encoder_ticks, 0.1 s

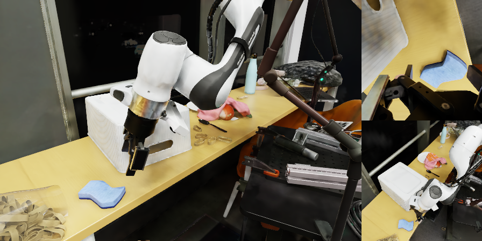R joints 5 48 30 -100 -66 152 30, 613 383 87, 36 7 -93, -71 67 -22, 87. Camera 231 794 430, 44 -82 -38, -88 -47 0
2105,2589,2384,911,1303,3772,2395,87

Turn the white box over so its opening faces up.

2071,2532,2403,831,1265,3719,2121,87
